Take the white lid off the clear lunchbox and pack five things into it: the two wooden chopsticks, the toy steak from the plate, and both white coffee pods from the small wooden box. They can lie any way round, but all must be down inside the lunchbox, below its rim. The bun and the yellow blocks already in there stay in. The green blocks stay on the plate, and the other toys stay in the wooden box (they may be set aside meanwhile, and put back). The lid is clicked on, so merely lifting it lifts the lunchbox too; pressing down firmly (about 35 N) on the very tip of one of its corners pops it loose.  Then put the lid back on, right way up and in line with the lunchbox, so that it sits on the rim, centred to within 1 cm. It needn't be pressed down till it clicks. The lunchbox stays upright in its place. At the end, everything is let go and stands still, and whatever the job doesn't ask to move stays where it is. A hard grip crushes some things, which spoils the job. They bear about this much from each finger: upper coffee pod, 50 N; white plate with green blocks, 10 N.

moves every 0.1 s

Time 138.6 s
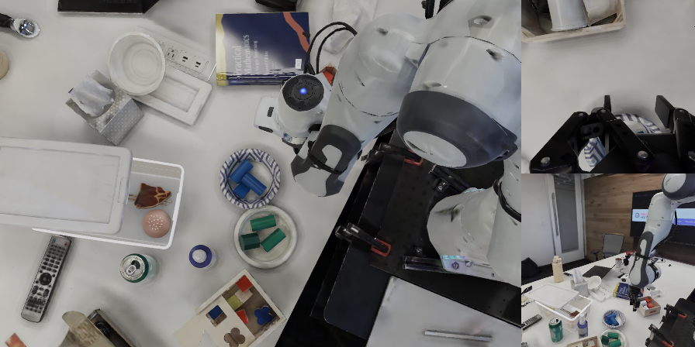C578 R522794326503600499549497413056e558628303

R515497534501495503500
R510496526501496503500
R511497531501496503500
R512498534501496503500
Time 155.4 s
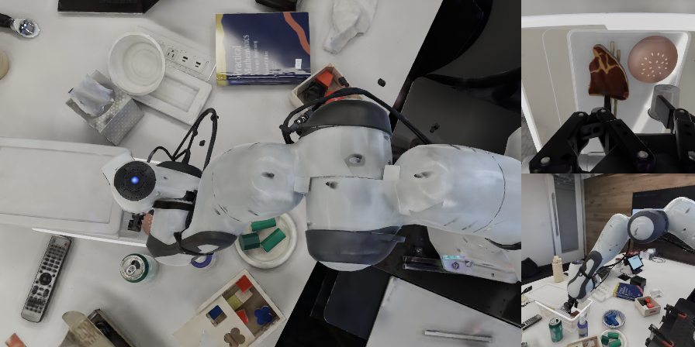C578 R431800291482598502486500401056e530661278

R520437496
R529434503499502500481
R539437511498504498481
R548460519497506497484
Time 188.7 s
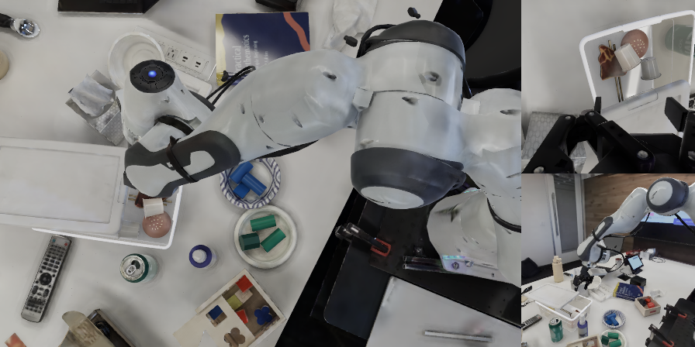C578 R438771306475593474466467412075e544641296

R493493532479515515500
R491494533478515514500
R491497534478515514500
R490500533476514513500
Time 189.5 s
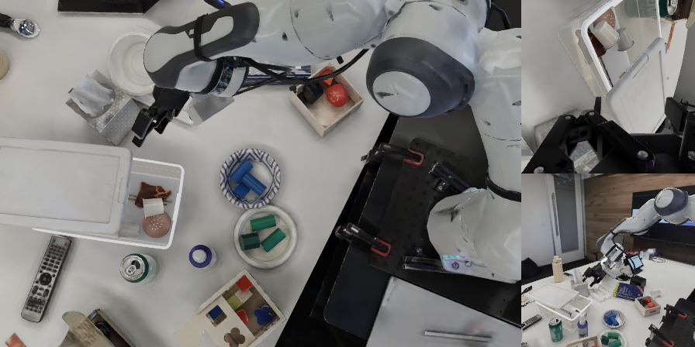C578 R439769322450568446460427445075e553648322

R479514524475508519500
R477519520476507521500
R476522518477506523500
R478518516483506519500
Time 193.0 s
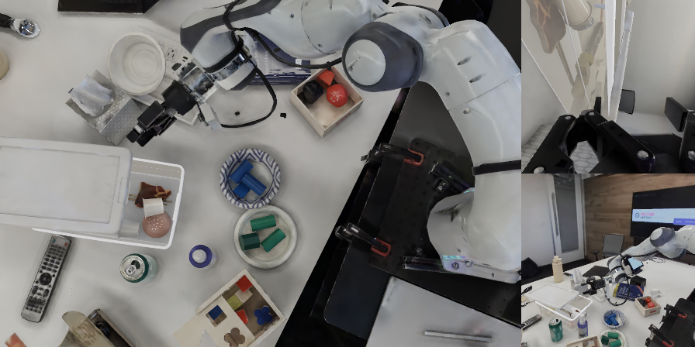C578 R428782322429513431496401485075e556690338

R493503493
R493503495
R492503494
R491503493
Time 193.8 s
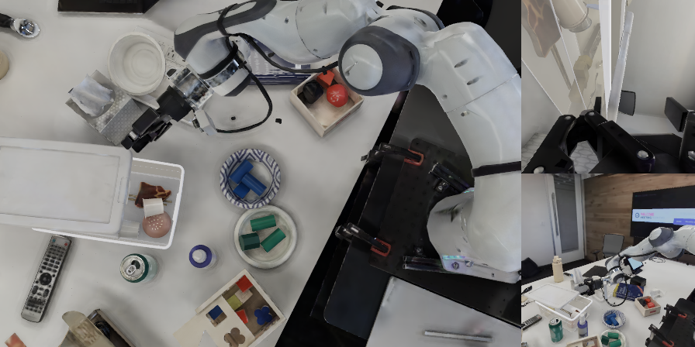C578 R425782319429514431495401485075e554690337

R496504501
R497504501
R497503500
R497503500
R498502499
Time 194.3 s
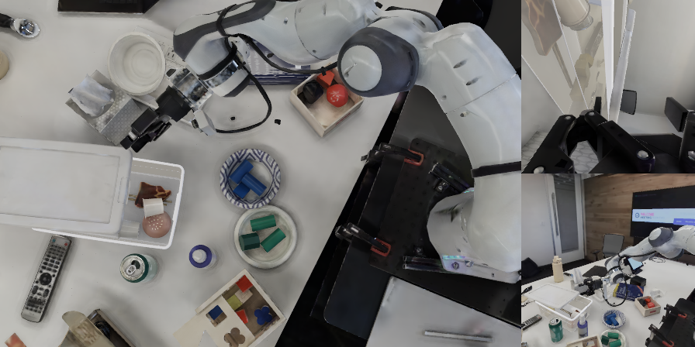C578 R425782319429515431495401484075e554690337

hold
hold
hold
hold
hold
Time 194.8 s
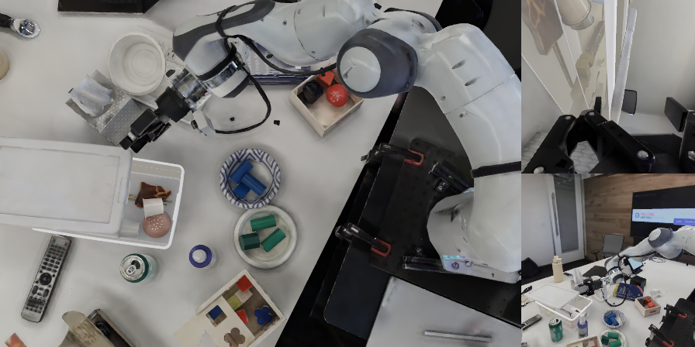C578 R424783319429515431495401484075e553691337

R501499500500500500460
R501500500500500500460
R501500500500500500460
R501500500500500500460
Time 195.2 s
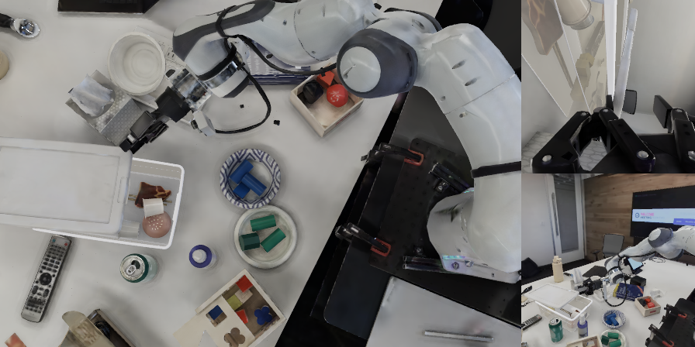C578 R424783319429515431495401484046e553691337

R501500500500500500460
R501500500500500500460
R501500500500500500469
R501500500500500500479
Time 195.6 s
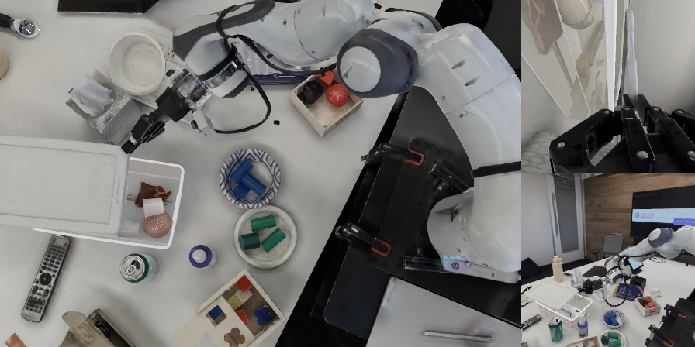C578 R424783319429515431495401484013e553691337

R501500500500500500487
R501500500500500500487
R501500500500500500487
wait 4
R501494500495500501490
R501489501490500502490
R501484502486500503490
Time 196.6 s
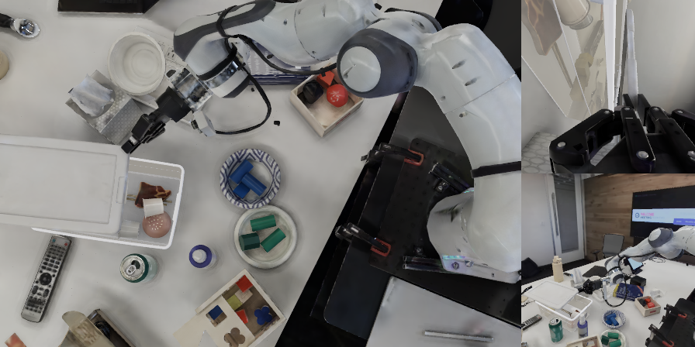C578 R424782319428513431495401487013e554691337

R501479502483499504490
R499482503486499504490
R497485503489499503490
R496489502492499502490
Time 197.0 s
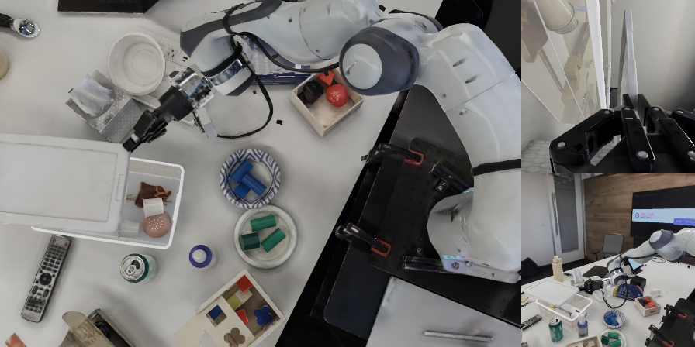C578 R425780319428505431497400496013e555693338

R496490501494499501490
R496490500495499501490
R497490500496499501490
R497492500497499501490
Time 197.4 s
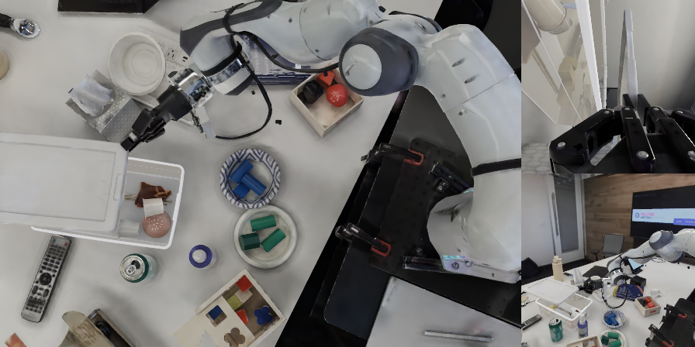C578 R425778319428502430498400499013e555694338

R499496500
R500499500
hold
hold
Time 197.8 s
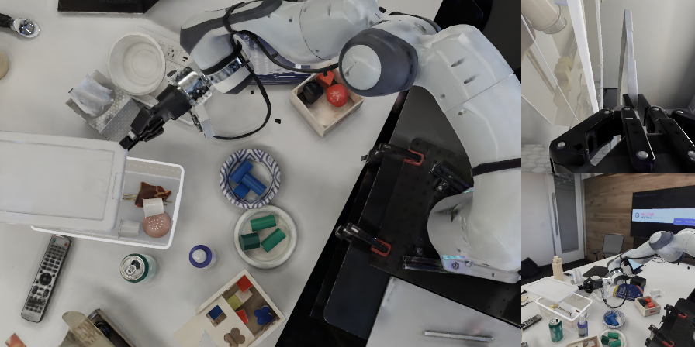C578 R424777320428501430498400501013e555695338

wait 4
R512500496
R525500492500501500490
R539500488
R551498485501502500490
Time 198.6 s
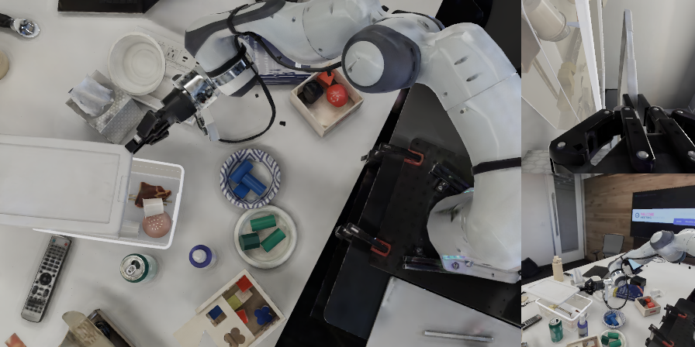C578 R429779318428500430498400502013e557694339

R555495485501503500490
R555493485502503499490
R551492484503503499490
R545493485503502498490
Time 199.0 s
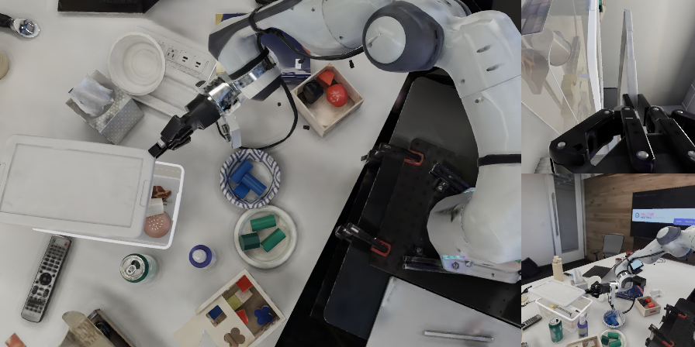C578 R441779315427497432500400504013e565688345

R539494485504502498490
R531496487504501497490
R526497489504501497490
R523497491504501497490
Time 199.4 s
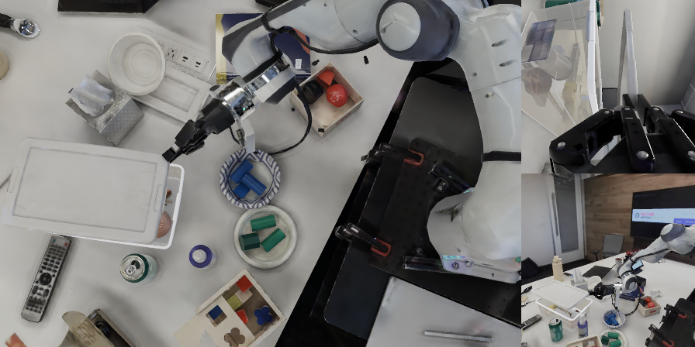C578 R449778313426497432500400505013e569685347

R521498493505501498490
R520498494505501498490
R519499495505501498490
R519499495504501498490
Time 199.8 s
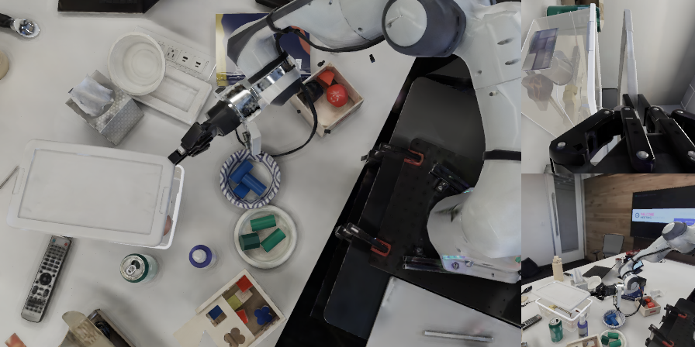C578 R452777312426497433500400504013e571683348

R518499495504501498490
R515499496504501498490
R513499497504501498490
R511499497504501497490
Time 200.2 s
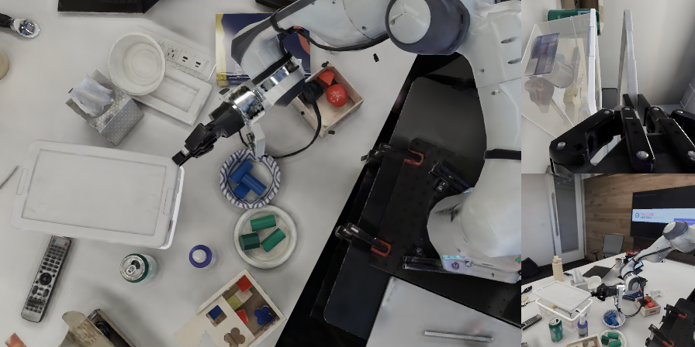C578 R454777311426497433500400505013e572682349

R509499498504501497490
R509500498505501498490
R509500498505501498490
R508499498504500498490
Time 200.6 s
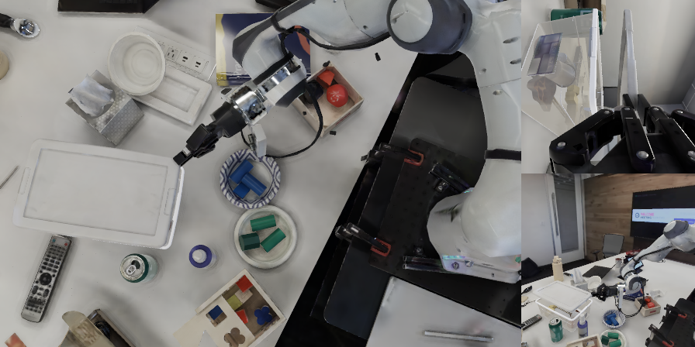C578 R455778311425499434499400502013e572680349

R507499498
R504499498
R501500499
R499500499
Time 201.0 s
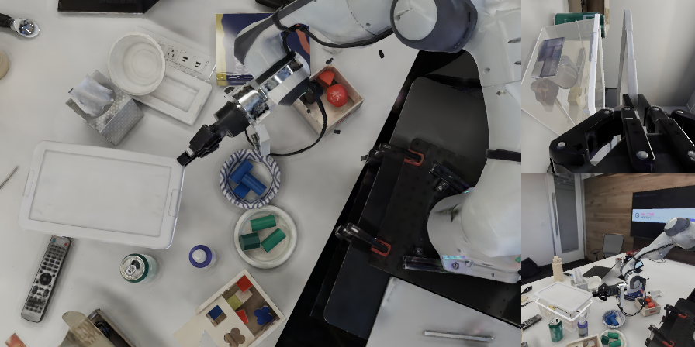C578 R456777311426502433498400500013e573677348

hold
R498501500
R498501500
R498501500
R498501500
R498501500
R498501500
R498501500
R498501500
R498501501
R498501501
R498500501
R498500501
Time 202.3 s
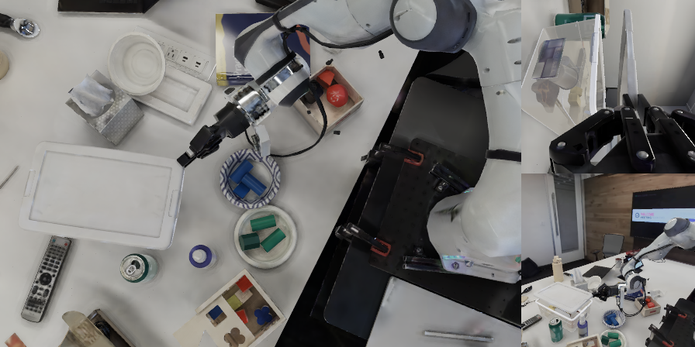C578 R456777310426501433498400500013e573677348

R498499501
hold
hold
hold
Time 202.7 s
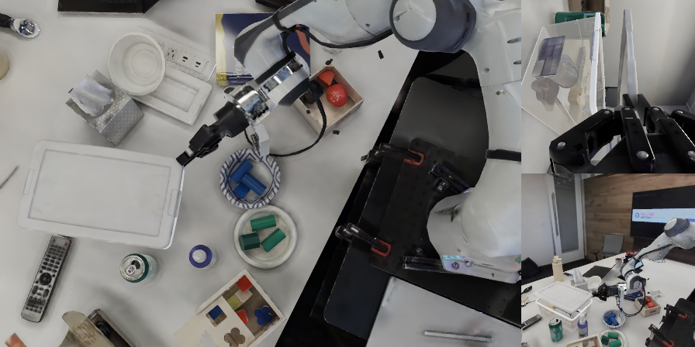C578 R456777311425501434498400500013e572678348

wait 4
R501504499503500499490
R501507498506500498490
R502510498508500498490
R502512497510500497490
R503511497510500496490
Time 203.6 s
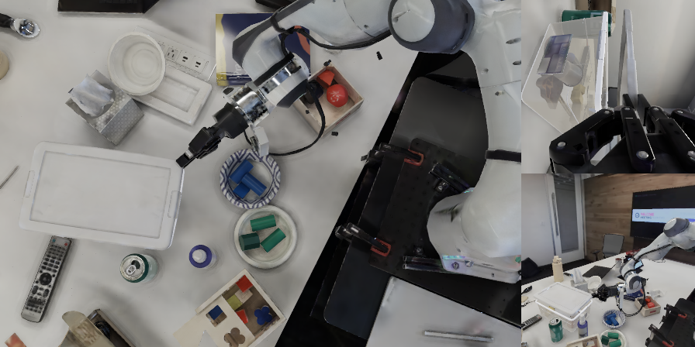C578 R456780310425504434498400495013e572678348

R503511497510500496490
R504509497511499495490
R505506498509499496490
R506502499506499496490
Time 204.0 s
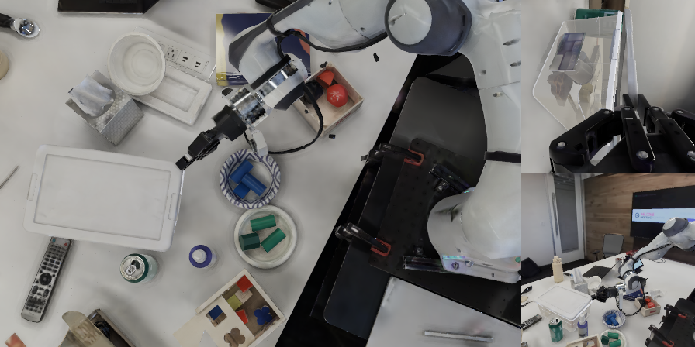C578 R455783310426510434497401488013e570677347

R507500499504500497490
R507499500504500497490
R508500500503500497490
R508500500503500497490
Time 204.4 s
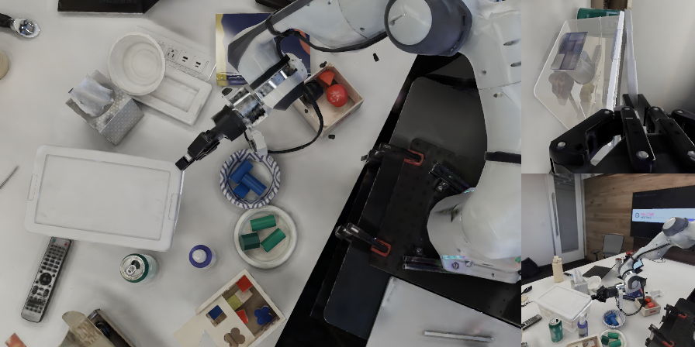C578 R455783310426511434497401487012e570676347

R507499499503500497490
R506498500502500498490
R504499500
R502500500
